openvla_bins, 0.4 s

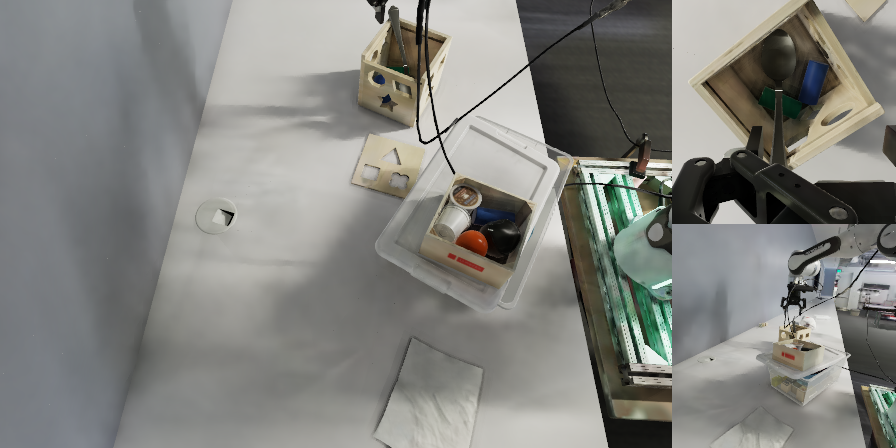R 122 -393 772, 0 44 90, -91 38 -19, 88. Camera 723, 1 -45 -89

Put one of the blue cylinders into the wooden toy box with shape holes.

128 128 128 128 128 128 254
